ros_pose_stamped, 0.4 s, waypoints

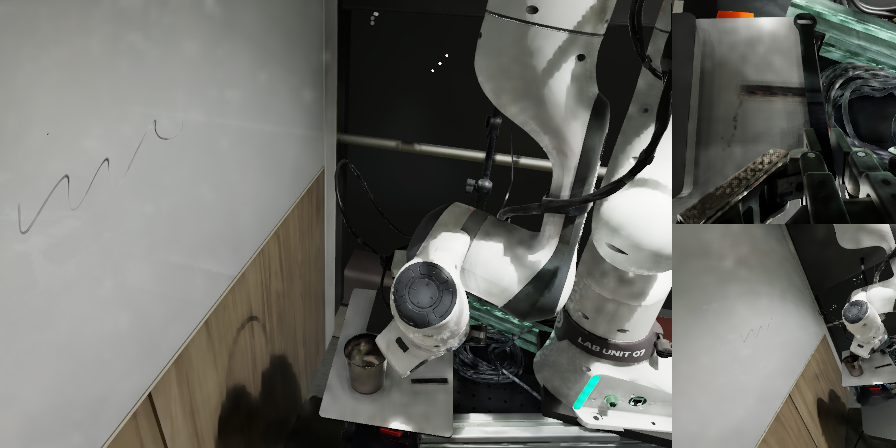R 213 -7 79, -11 -62 -78, -99 1 13, 14. Camera 228 593 683, 25 -80 -55, -96 -29 0
pose: {position: {x: 0.2128, y: -0.0075, z: 0.0788}, orientation: {x: 0.680, y: -0.653, z: 0.185, w: 0.277}}
gripper: {position: 0.0139}

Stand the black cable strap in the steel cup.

pose: {position: {x: 0.2162, y: -0.0117, z: 0.0805}, orientation: {x: 0.674, y: -0.656, z: 0.194, w: 0.279}}
gripper: {position: 0.0004}
